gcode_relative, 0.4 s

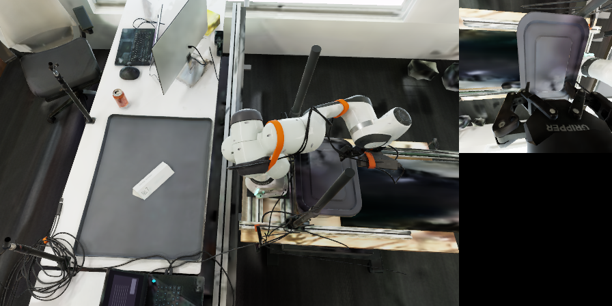R 361 -16 349, -10 1 -99, -99 -1 10, 88. Camera -118 -581 1463, -3 46 -89, 100 6 0

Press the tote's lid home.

G91 G1 X0.1 Y-0.1 Z-0.1 A-0.1 B0.2 C-0.2 S87.6
